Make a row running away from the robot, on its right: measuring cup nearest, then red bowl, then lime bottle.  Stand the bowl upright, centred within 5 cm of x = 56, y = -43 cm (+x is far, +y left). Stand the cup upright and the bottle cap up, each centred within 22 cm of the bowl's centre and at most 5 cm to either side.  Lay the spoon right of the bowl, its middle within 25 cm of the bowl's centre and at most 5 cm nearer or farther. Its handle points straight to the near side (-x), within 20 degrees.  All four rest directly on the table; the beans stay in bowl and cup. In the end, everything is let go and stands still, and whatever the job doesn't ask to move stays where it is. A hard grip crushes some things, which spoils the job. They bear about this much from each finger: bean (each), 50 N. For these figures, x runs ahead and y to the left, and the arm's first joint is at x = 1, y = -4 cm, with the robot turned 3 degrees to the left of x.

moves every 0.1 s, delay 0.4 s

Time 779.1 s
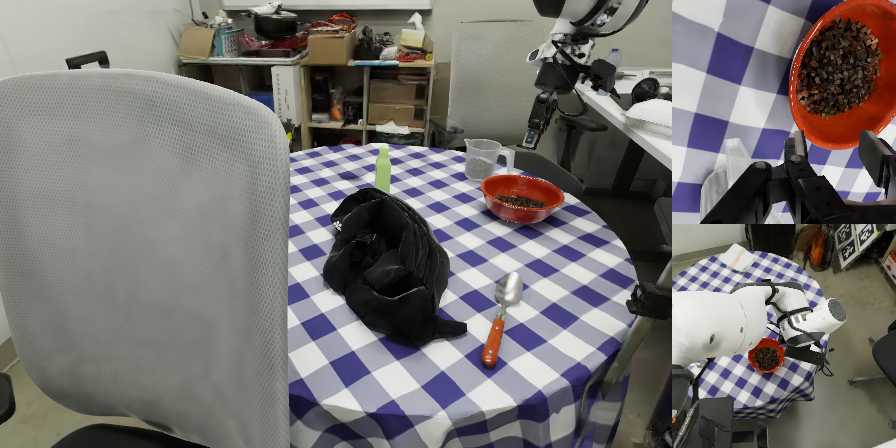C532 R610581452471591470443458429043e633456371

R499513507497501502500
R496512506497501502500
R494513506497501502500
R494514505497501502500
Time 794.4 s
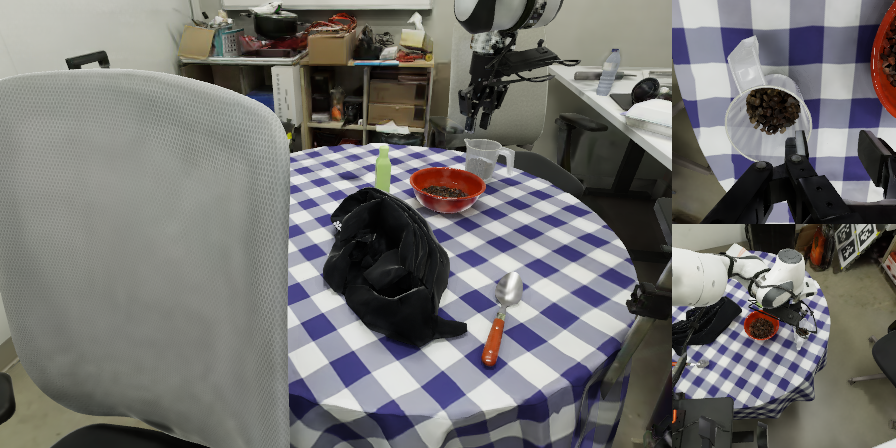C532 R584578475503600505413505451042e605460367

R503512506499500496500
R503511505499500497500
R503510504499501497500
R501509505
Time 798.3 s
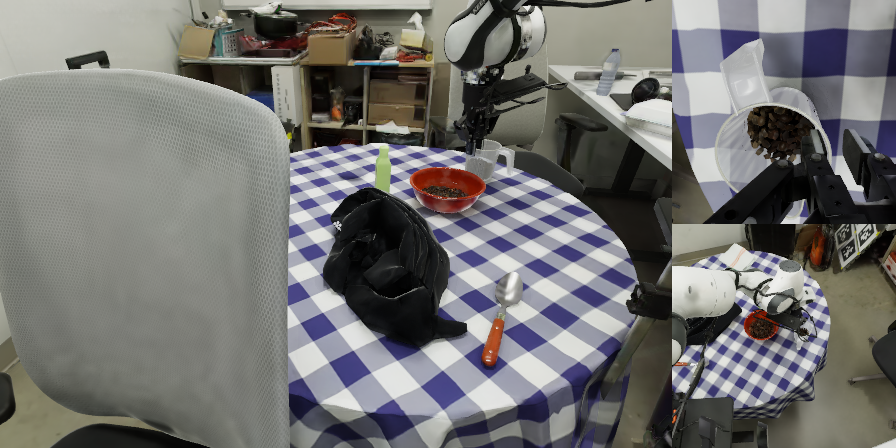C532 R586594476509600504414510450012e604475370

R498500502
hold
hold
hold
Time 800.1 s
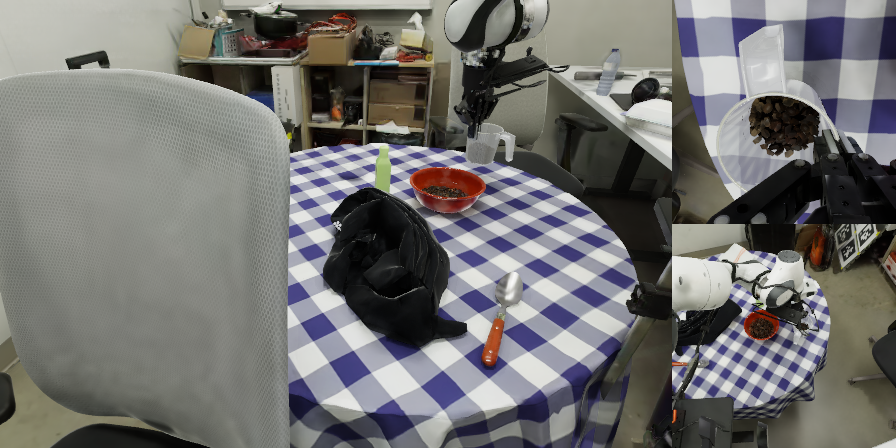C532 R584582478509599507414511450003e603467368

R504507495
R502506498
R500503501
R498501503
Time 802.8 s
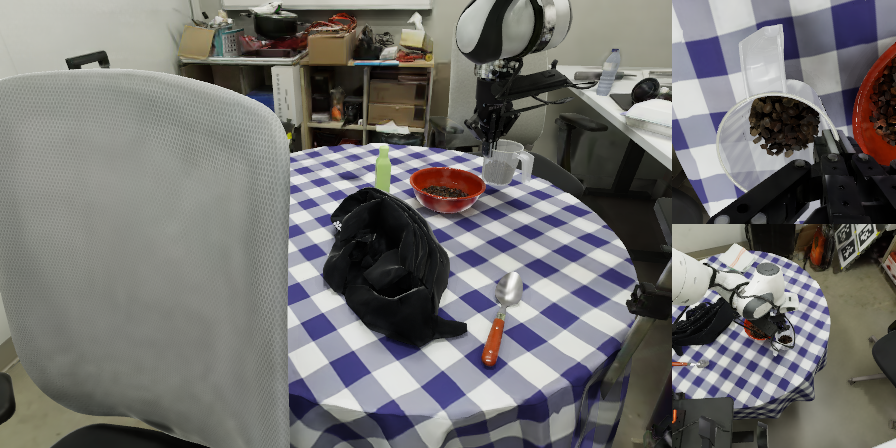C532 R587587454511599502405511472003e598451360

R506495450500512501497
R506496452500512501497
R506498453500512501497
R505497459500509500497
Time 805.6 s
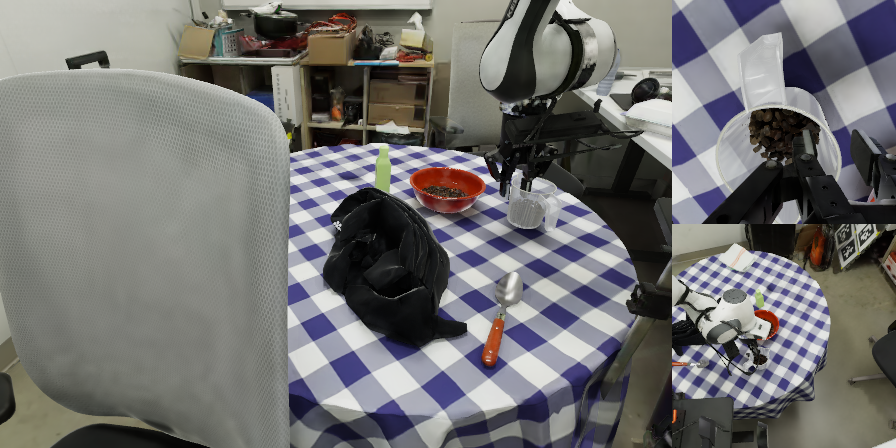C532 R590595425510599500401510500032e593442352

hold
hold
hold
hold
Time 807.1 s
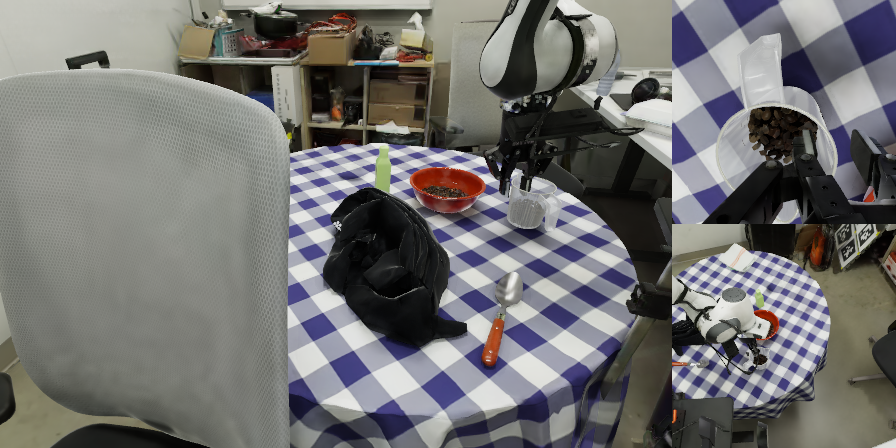C532 R590593425511599500401511499032e594440350

R484474459500505502500
R484483453500506501505
R484488452501507501505
R484491453502507502500
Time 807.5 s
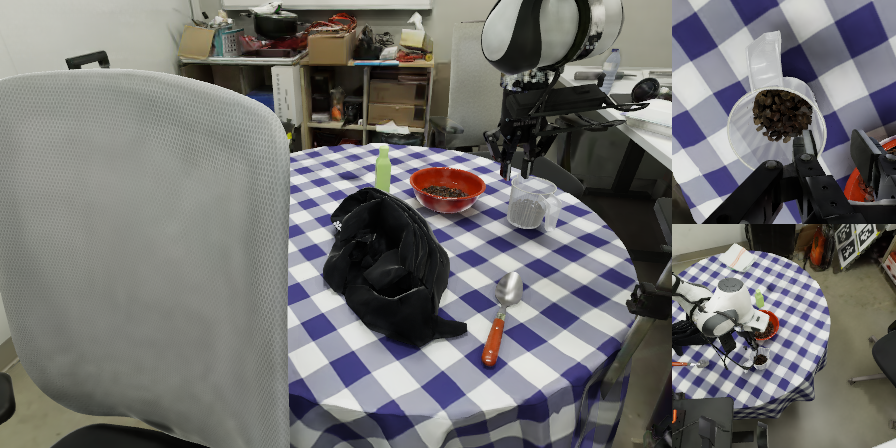C532 R588583423510599500401510501032e594433345

R489493468503506502500
R489494470503506502500
R488494469503507503500
R485494464503508503500
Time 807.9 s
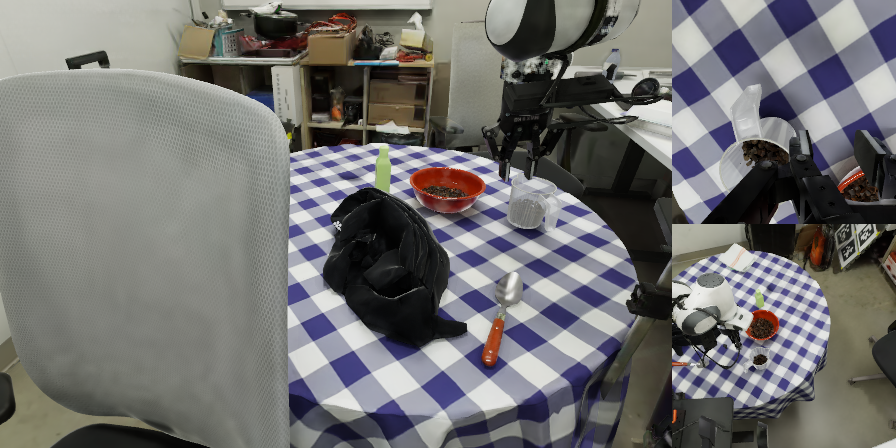C532 R581579407510599498401510507037e594426336

R487494473503507503500
R485493471503507503500
R484493469504508503500
R483493464504509504500
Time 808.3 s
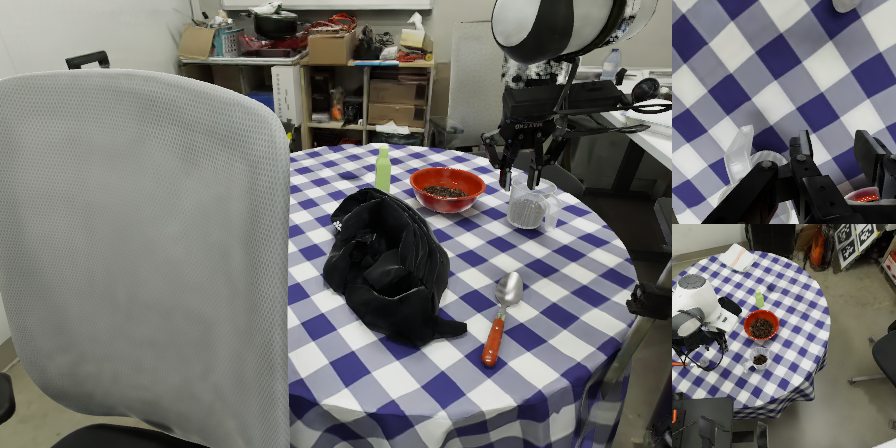C532 R577579396510599497401510512037e593423331

R486494473504508503500
R486494471503508503500
R485494470503509504500
R483493466503509504500
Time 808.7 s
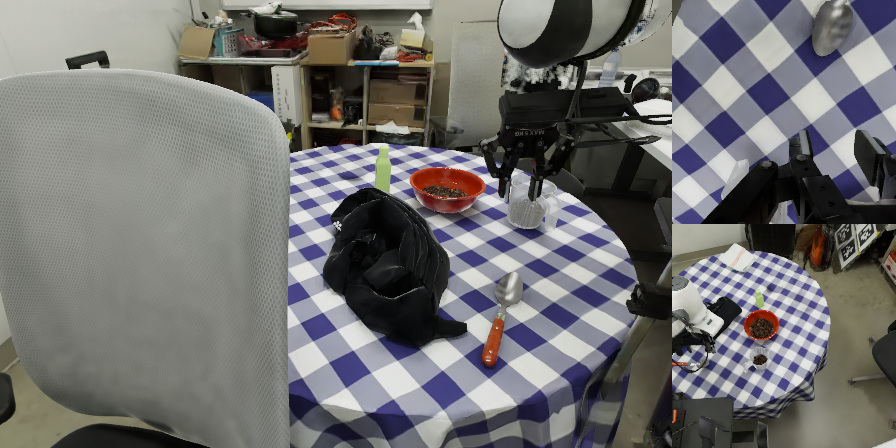C532 R573578387509600497402509518037e593420326

R486494474503507504500
R484496471503507504500
R482499469503509504500
R480502464503510504500
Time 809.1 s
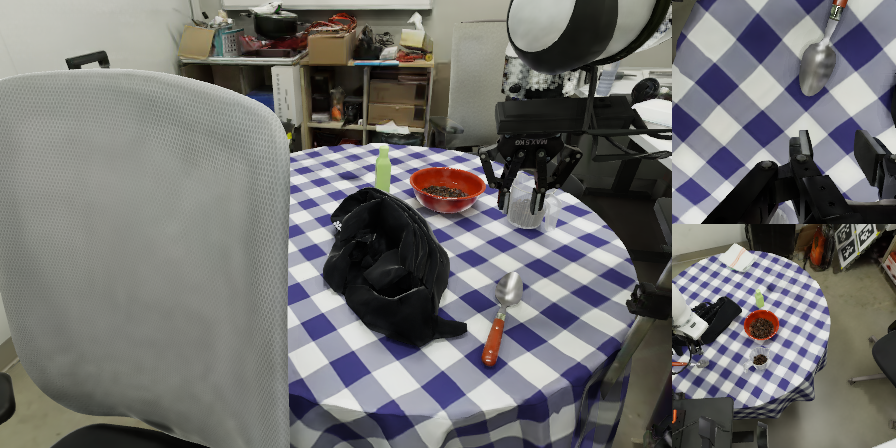C532 R569577376508600497403508525037e593418321

R483502473503507504500
R483507473503507503500
R483512473503508504500
R481517469503509504500
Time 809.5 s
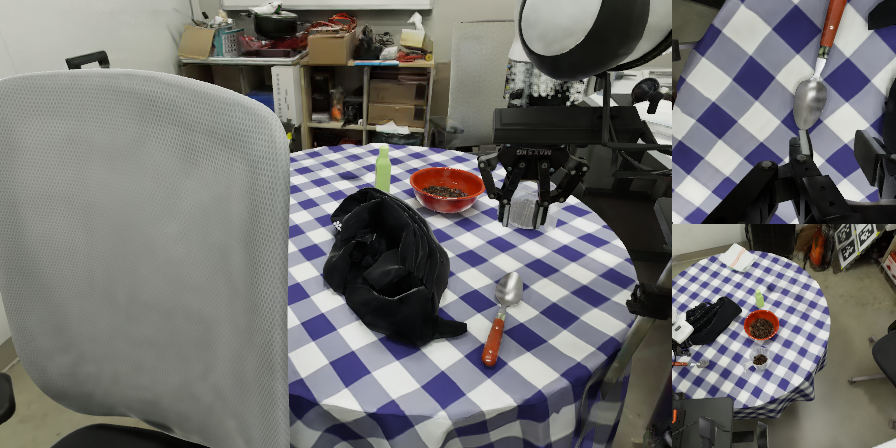C532 R565578366506600497405507531037e592416316

R486515478503507503500
R487522481503507502500
R488528482503508502500
R486533480503508502500
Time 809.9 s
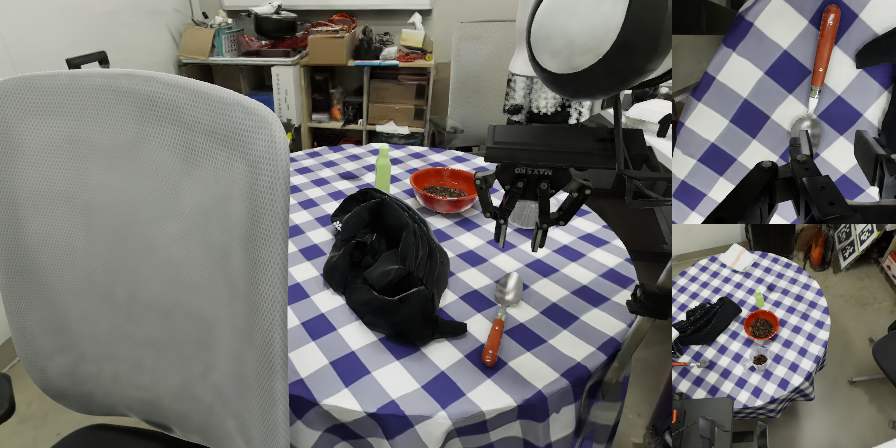C532 R560580355504600497407504537037e590417313

R489529487503507501500
R488529490502506501500
R486527494502506501500
R485526495502506502500
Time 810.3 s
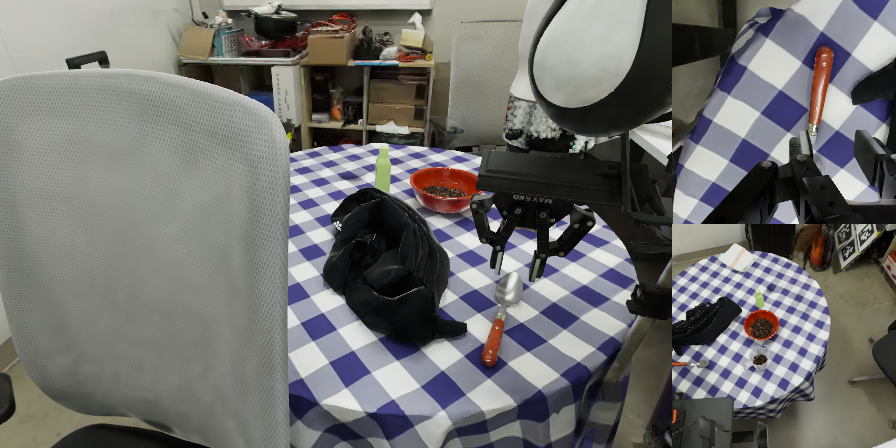C532 R557586345502600498410503543037e586420313

R486524496502505502500
R488521497502505502500
R489520500502504502500
R490518502502504502500
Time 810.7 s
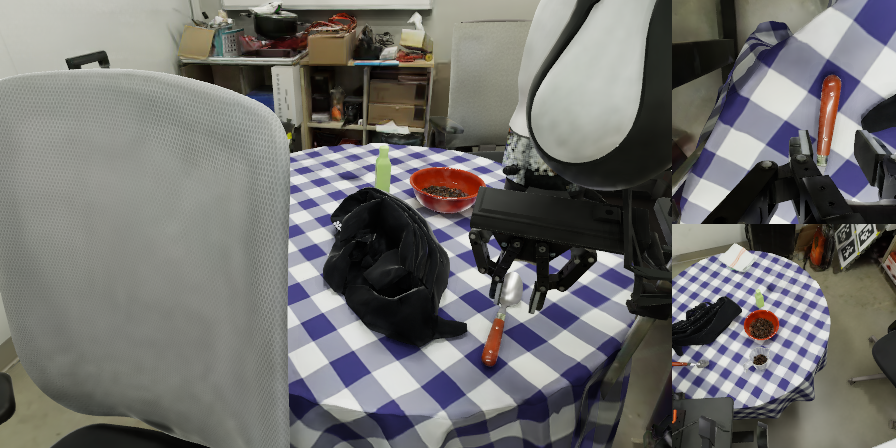C532 R555591340502600498411503545037e582424314

R490517503502504502500
R491517503502504502500
R491517502502504502500
R491517502502504502500
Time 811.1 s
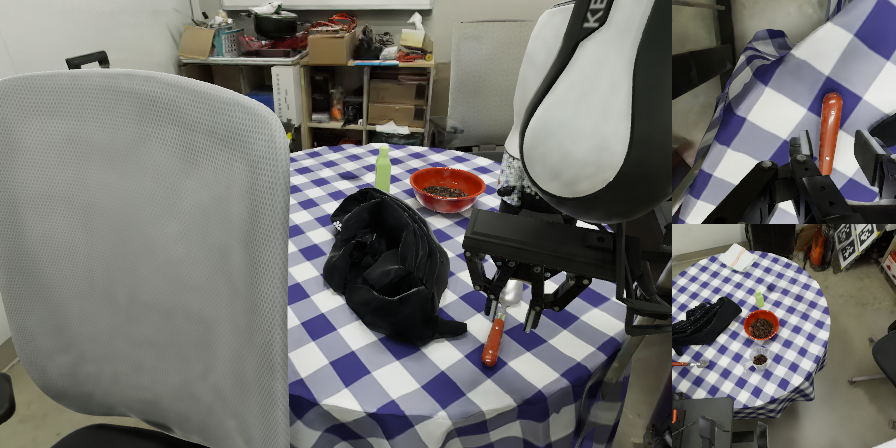C532 R554595338502600498412503547037e579427316

R492514503501504501500
R493511504501503501500
R493509505501503501500
R493507505502503501500
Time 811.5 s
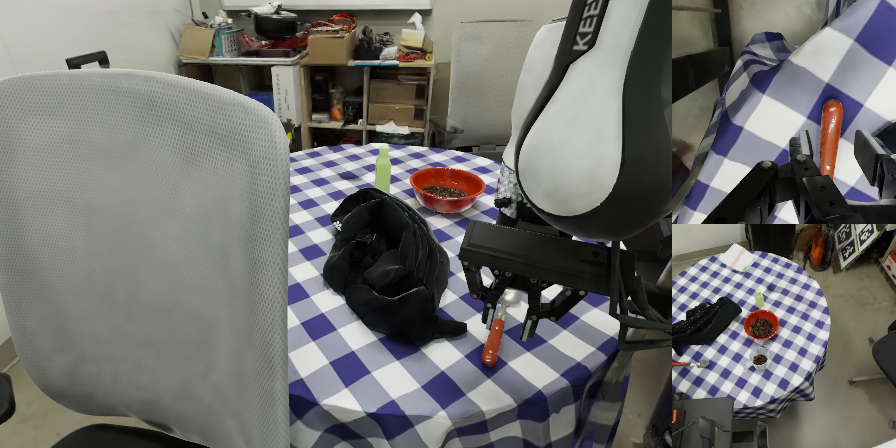C532 R553597337502600499412502548037e577430318

R493507505502503501500
R494507505502503501500
R494507504
R496506502
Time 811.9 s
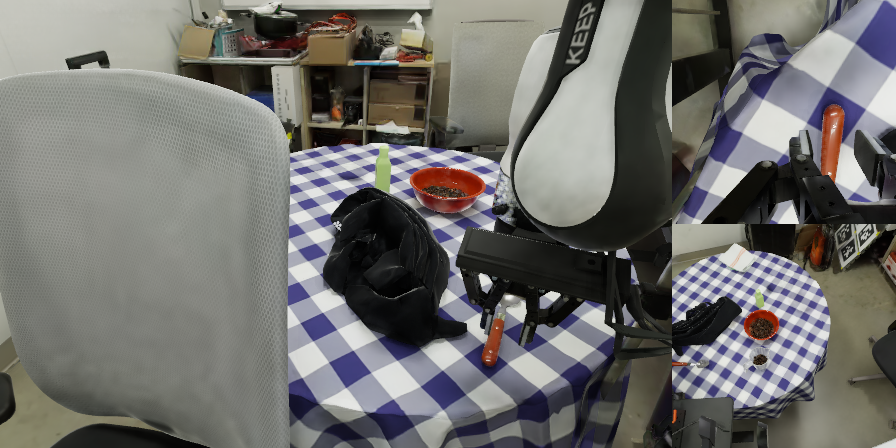C532 R553598337502600498412502548037e576431319

R498504501
hold
hold
R500497500
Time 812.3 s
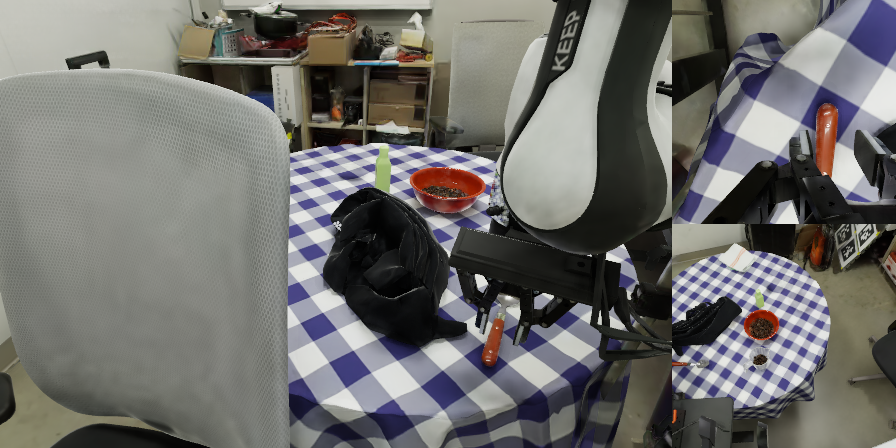C532 R552600338501600500414501551037e575433319

R500497500
R500497500
R500497500
R500497500
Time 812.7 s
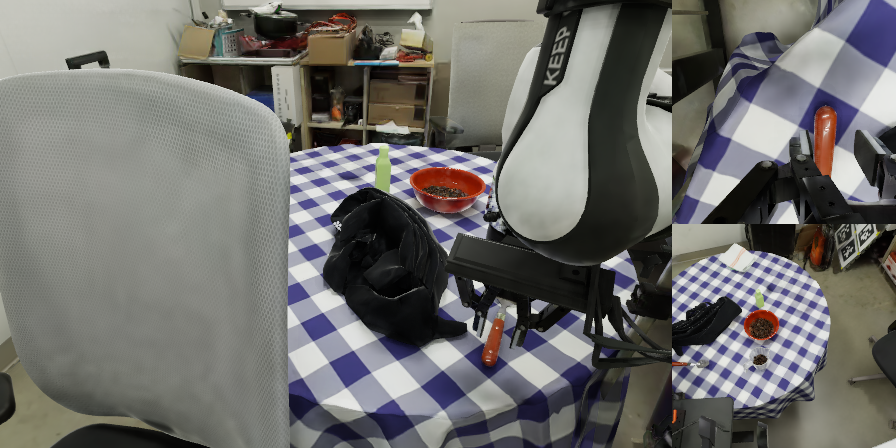C532 R551601338501600500414501551037e574434320

R500497500
R500497500
R500497500
R499507501
R498517501
R498525502
R499532502499499500500
R500533502
R500531502
R499524502
R498517501
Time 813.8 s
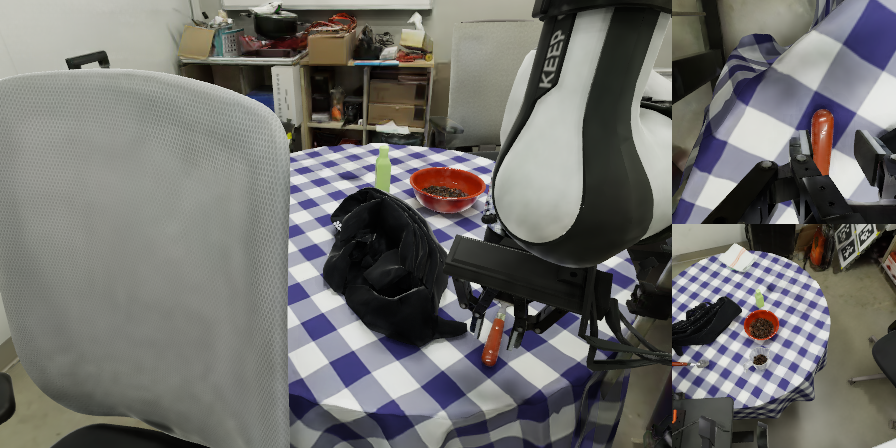C532 R551603338500600500414500550037e573436322

R498512500
R498509500
R499508500500499500463
R500508500500499500463
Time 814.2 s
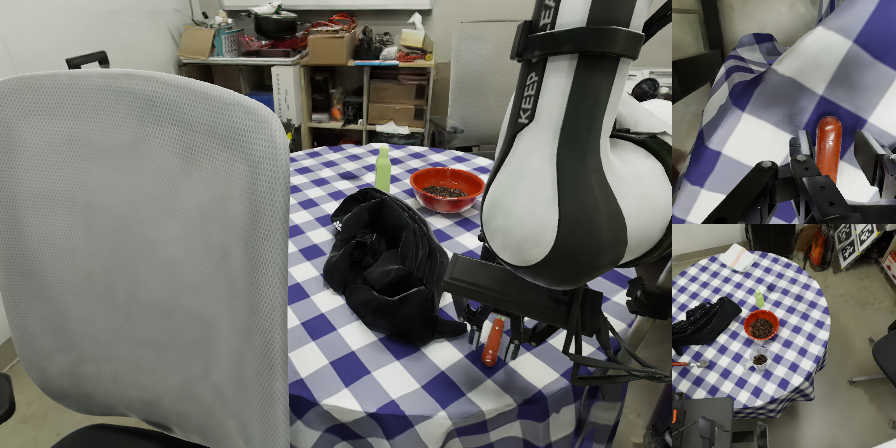C532 R551608338501600499414501550037e572441326

R500508500500500500466
R501507500500501500475
R500505500500501500481
R501505500500501500482
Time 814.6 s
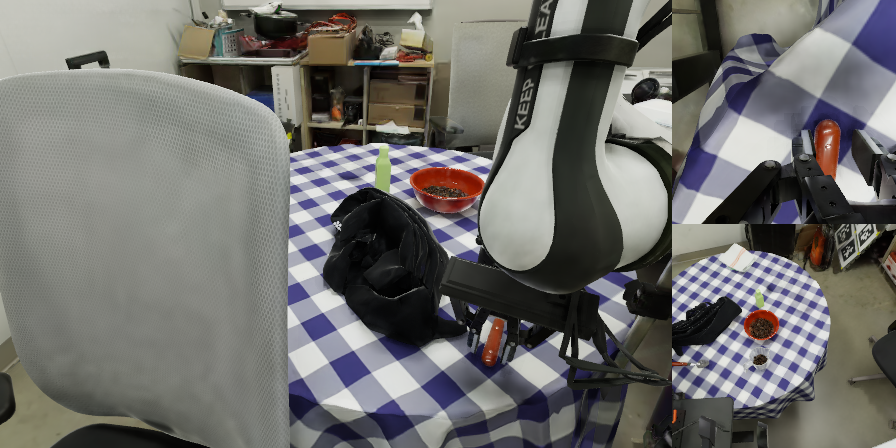C532 R551609338500600499413501550024e571442326

R501505500500501500482
R501505500
R501505499
R502505499
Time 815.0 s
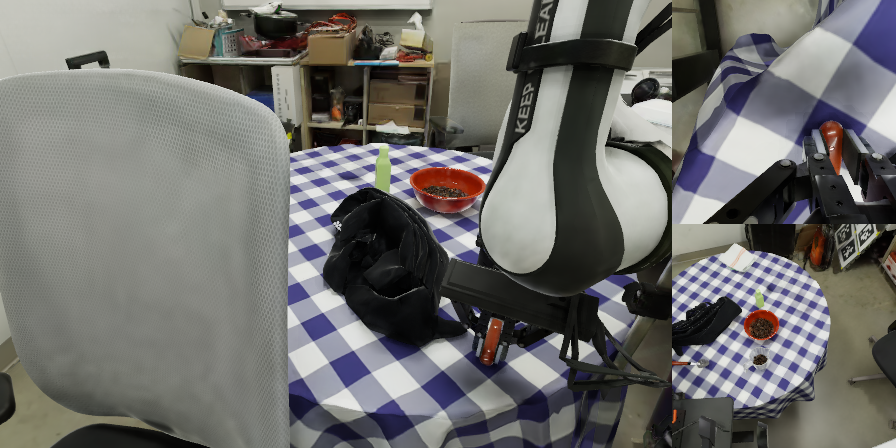C532 R550609338500600500413500549018e571442327

R502505499
R502493502
R503480505
R503468508
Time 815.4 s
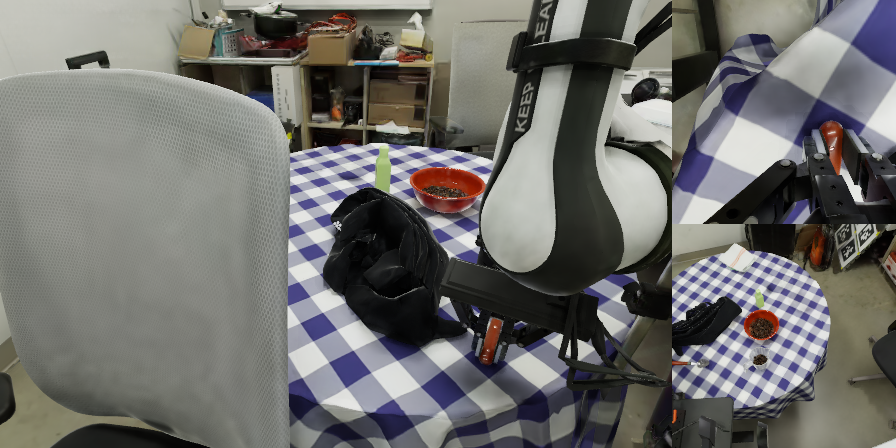C532 R550609339500600500413500550018e572441327

R504456510
R505459504
R505466497
R507476492
R509484491
R509488493
R508489494
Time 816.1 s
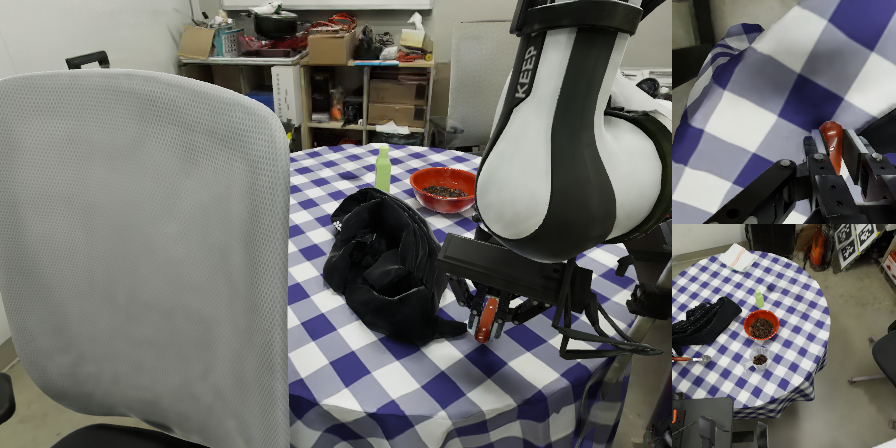C532 R549602343499600501413498549018e574437324

R505489495
R502490496
R501493497
R500497499
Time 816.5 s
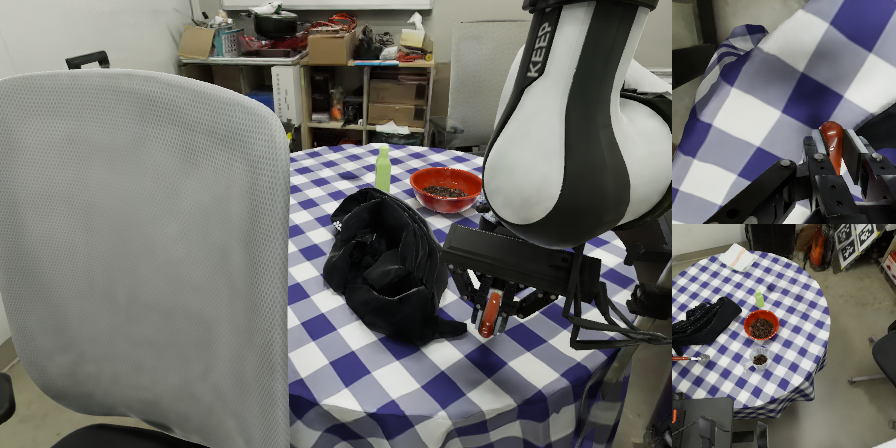C532 R551600342500600500413500549018e575434322

hold
R500503501
R500503501
R500503501
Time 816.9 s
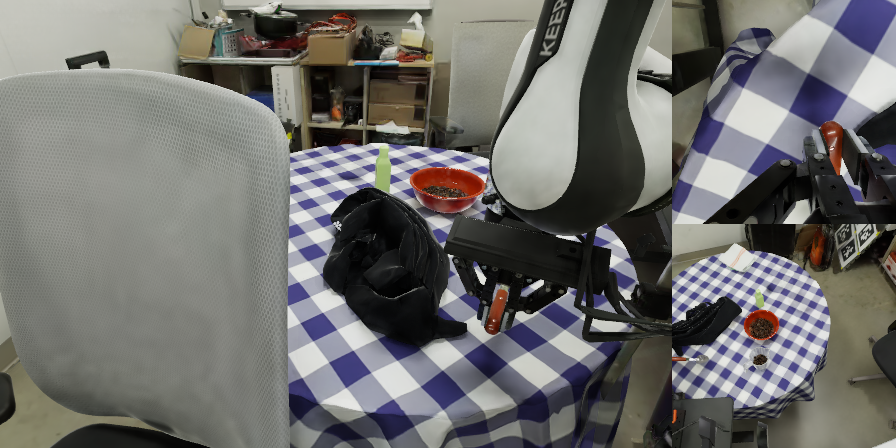C532 R551597341500600499413500550018e577431320

R500503501
R500503501
R500503501
R500503501
R500503501
R503495510501497500490
R506486520501494500490
R510472534500489500490
R513459543500484500490
R515448548499481501490
R517441548499479501490
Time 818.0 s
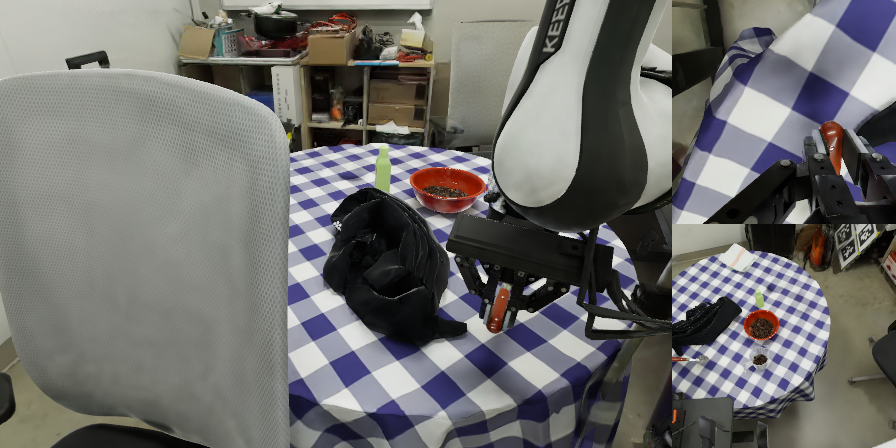C532 R552597343501600500413500550018e578430320

R520442547499477501490
R522444546499476501490
R521456542499477501490
R520467539499479501490
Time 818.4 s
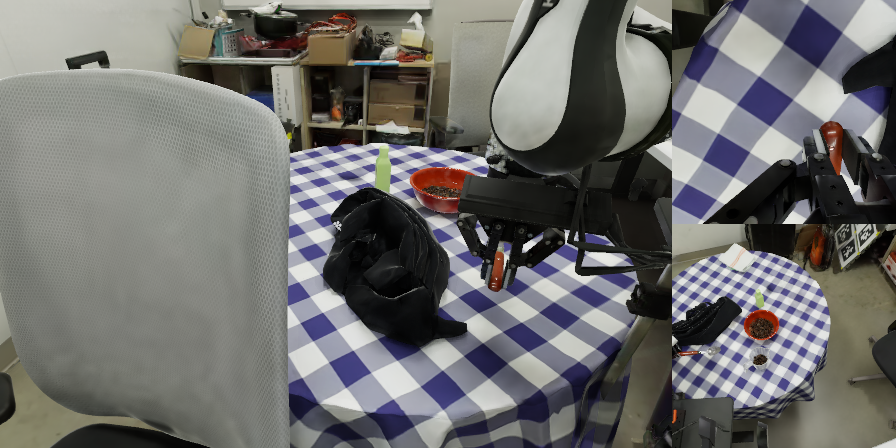C532 R557588359501600501407501536018e584424320

R518476537499480500490
R511484526499485500490
R509489530499485500490
R509492535499483500490
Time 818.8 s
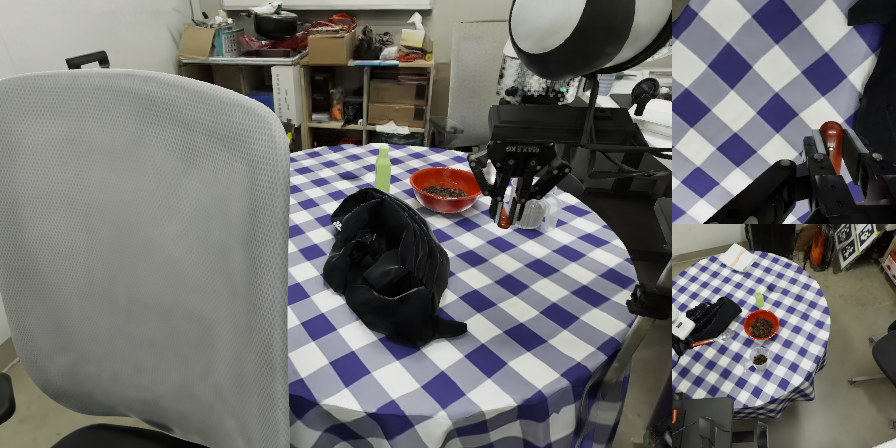C532 R564574376501600501401501515018e595416320

R511493543499482500490
R509495535500486500490
R509498537500485500490
R509502539500483500490
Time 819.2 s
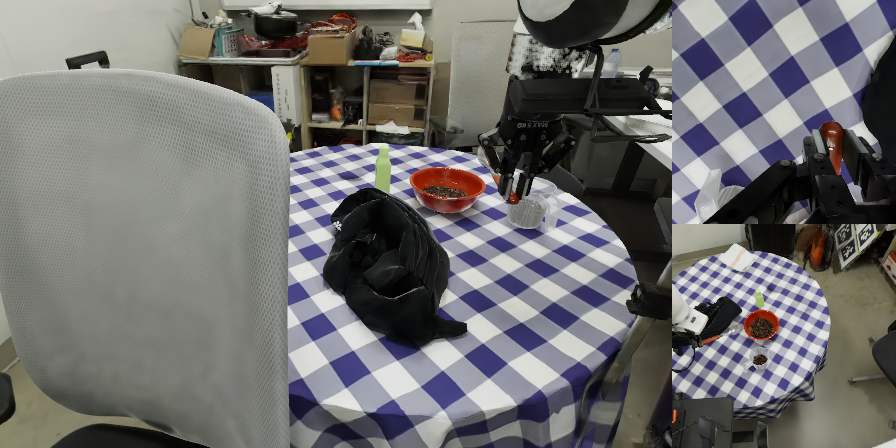C532 R568571384501600500400501501018e599415323

R510503544500481499490
R507504536500486499490
R507504538499485499490
R507504540499484499490
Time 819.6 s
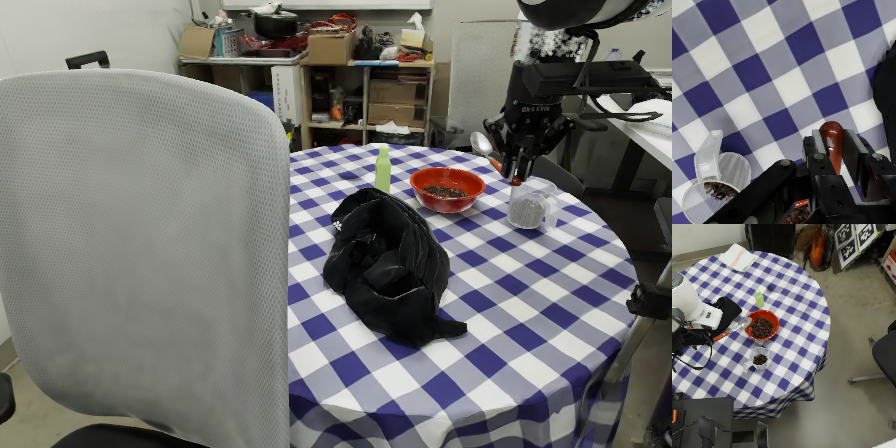C532 R572569393500600500401500490018e601416327

R509503546500481500490
R506503537500485500490
R508503538500485499490
R508503540500484499490
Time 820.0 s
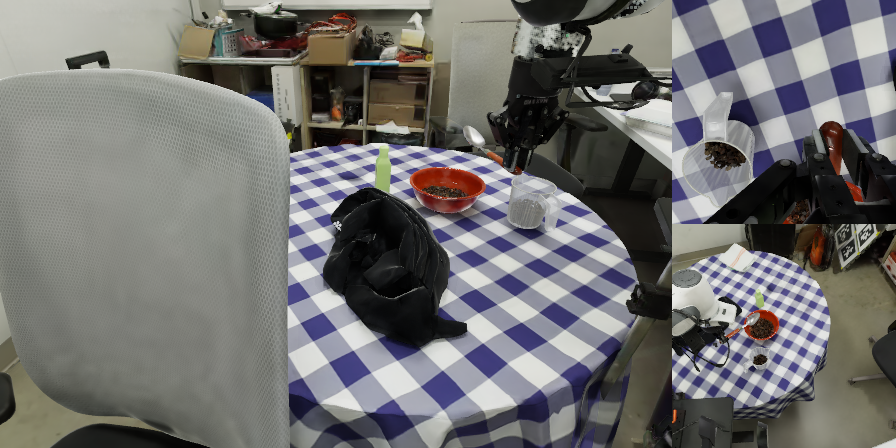C532 R576570403500600500403500477018e602418332

R509503546500482499490
R506503537499486500490
R507507540499485500490
R508510542500484500490
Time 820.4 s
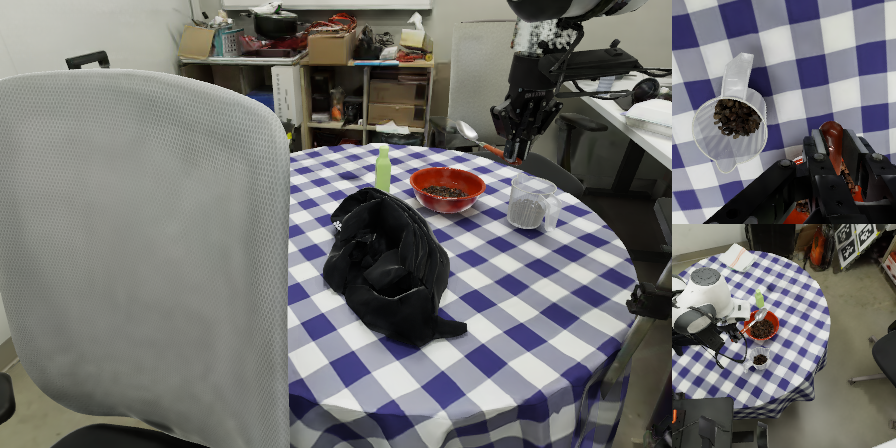C532 R581570415500600500407500462018e603421338

R509513547500482499490
R506511537500486499490
R506516538500486499490
R506521539500484500490
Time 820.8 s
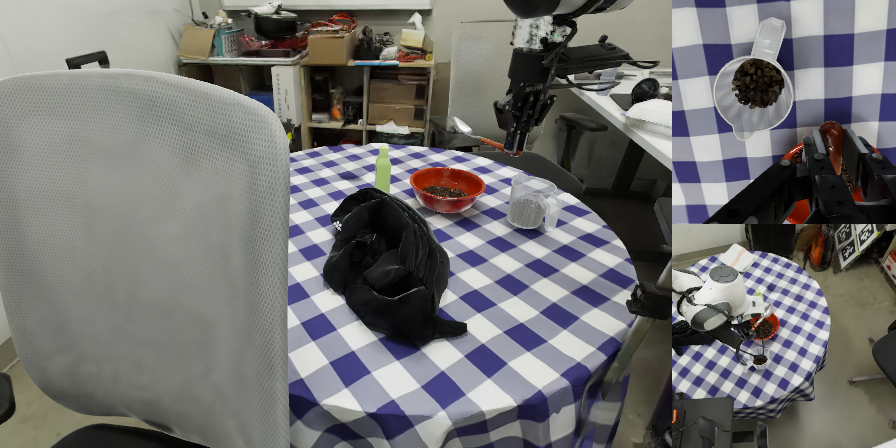C532 R585570426500600500413500451018e605425343

R508525544500482500490
R506520535500486500490
R506524536500487500490
R505527536500486500490
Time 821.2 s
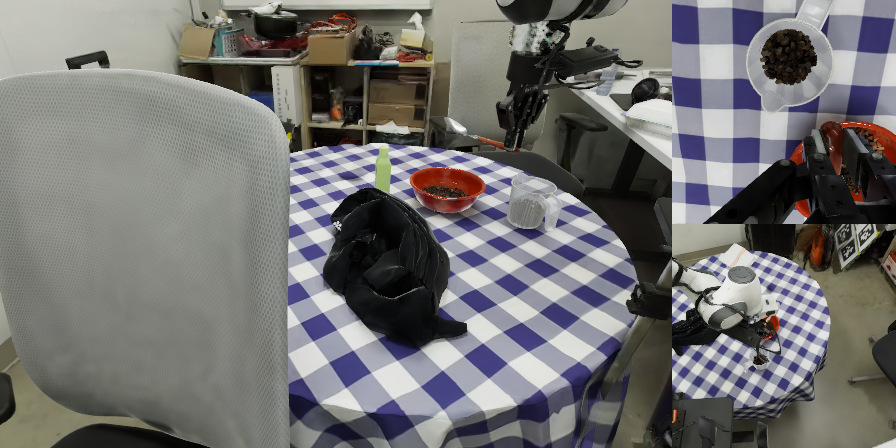C532 R588573434500600500419500442018e606430349

R505531540500484500490
R503525532500487500490
R505528534500487500490
R505530536500487500490
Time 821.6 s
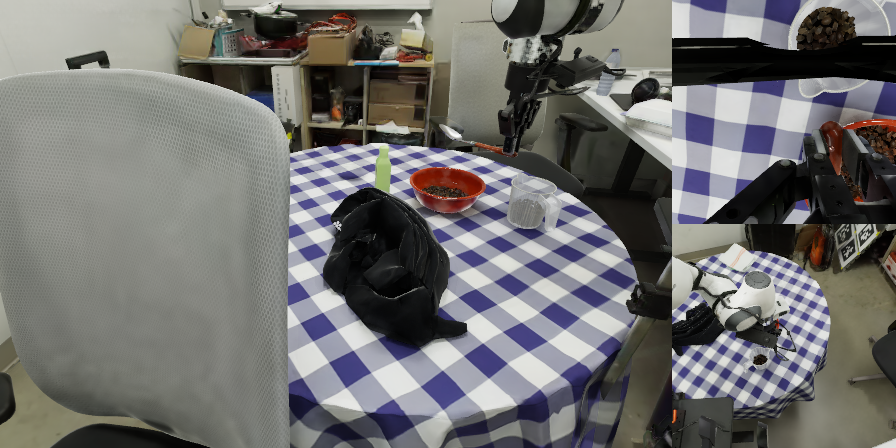C532 R591580442500600500426500432018e607437356

R506532540500485500490
R504525533500489500490
R504528533500489500490
R503529532500489501490
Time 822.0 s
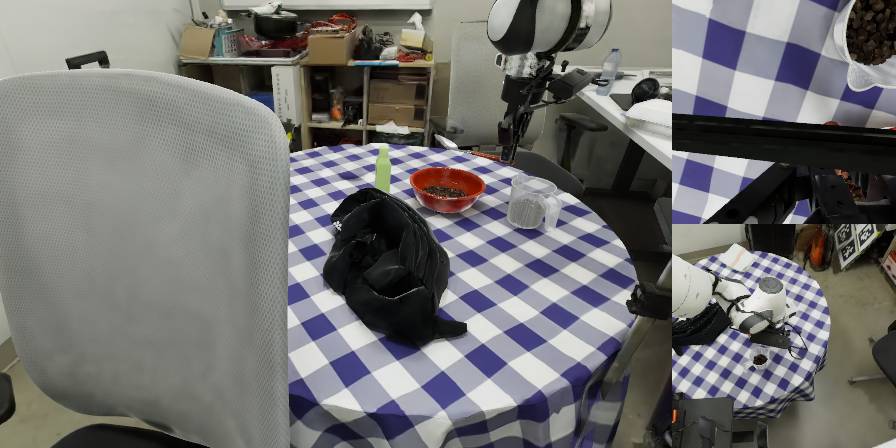C532 R595588451500600500436500423018e609447363

R502529531501489501490
R501524527501491501490
R501523522501493500490
R499520518500494500490
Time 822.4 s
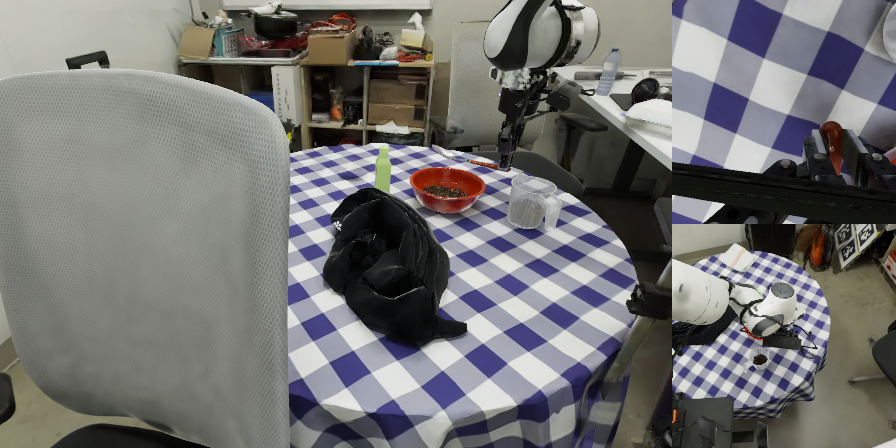C532 R597595457501600499442500419018e610455367

R497518515500494500490
R497516514501495501490
R498514513501496501490
R499509511501496501490
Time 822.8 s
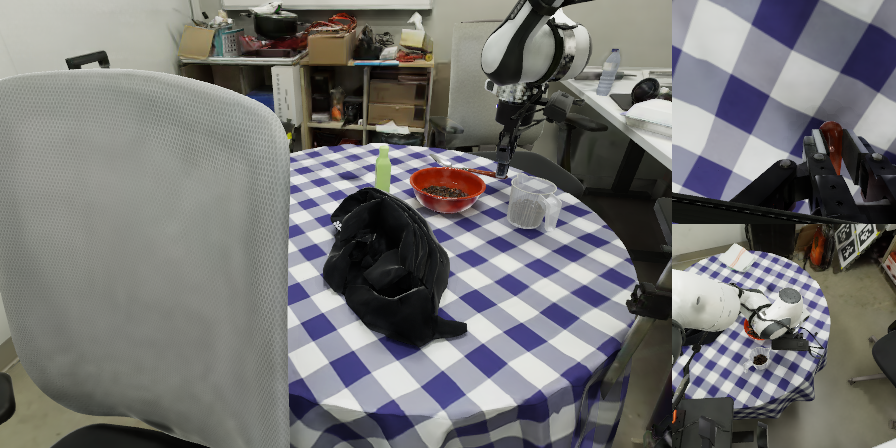C532 R599602462501600499447500415018e612464370

R499508510501497501490
R498508509501497501490
R498509508
R497510508
